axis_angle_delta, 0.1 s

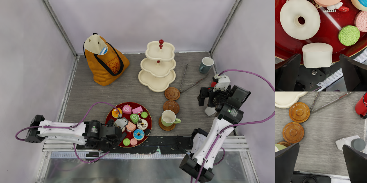R 188 -341 254, 81 7 -58, 9 -100 0, 86. L 31 166 54, 30 -32 -90, -70 -71 2, 78. Camera -185 -6 963, 50 4 -86, 1 -100 -4

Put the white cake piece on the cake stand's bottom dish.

right rotation: -0.61 -0.77 0.21 0.1; gripper: 8.6
left position: 0.2 0.1 -2.3; rotation: 0.60 -0.37 -0.71 1.4; gripper: 7.7
